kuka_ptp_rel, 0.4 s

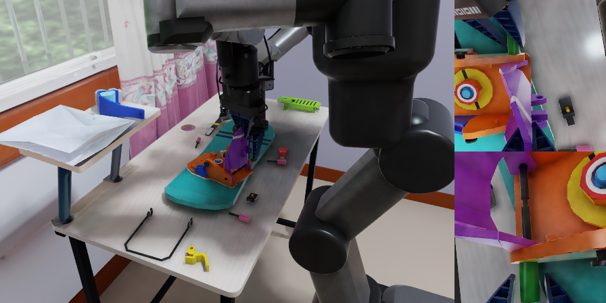R joints -49 -53 76 -84 63 -48 40, 252 -67 43, -26 64 -72, 83 -23 -51, 24. L joints -86 41 -86 -119 -102 -66 -84, 247 9 159, -3 -17 -99, -97 24 -1, 5. Camera -64 816 601, 35 -79 -50, -91 -41 0

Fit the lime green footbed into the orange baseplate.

R: PTP_REL {A1 0.88, A2 -6.53, A3 -2.78, A4 -3.95, A5 -2.99, A6 -1.91, A7 -2.50}
R: GRIP(22.4)
L: GRIP(2.2)
